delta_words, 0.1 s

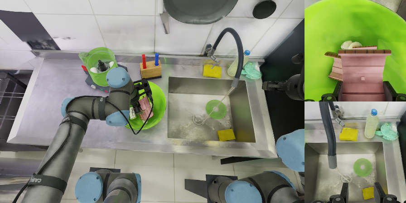R 432 552 295, 1 87 48, 100 1 -6, 40. L -70 804 324, 17 98 6, 34 0 -94, 60. Camera 1223, 0 92 39, 100 0 0

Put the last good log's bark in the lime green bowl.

R right 0 open 1 L right 19 down 58 near 6 ccw 2 tipleft 1 close 40
